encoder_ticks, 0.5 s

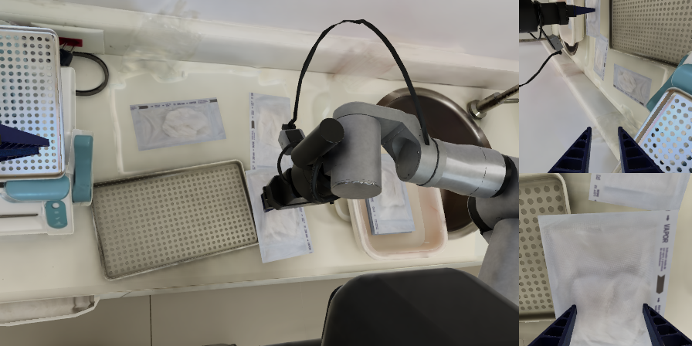R joints -88 -57 72 -115 -93 86 -18, 305 -118 71, 0 0 -100, 11 -99 0, 62. L joints -19 66 25 -89 122 99 -117, 352 287 243, 15 -85 -51, -9 50 -86, 27. Camera 142 222 852, 26 -35 -90, -9 -94 34
1042,1399,2862,745,993,3021,1845,62,1837,2800,2329,1038,3441,3172,712,27

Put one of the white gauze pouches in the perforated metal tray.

979,1618,2853,848,1023,3090,1344,22,1837,2800,2329,1038,3441,3172,712,28
